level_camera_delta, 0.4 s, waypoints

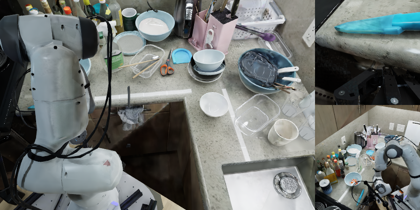R -533 945 550, -68 48 56, 73 38 56, 0. Camera 880, 0 84 54, 100 0 0

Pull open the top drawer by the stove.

R502503486487501496499
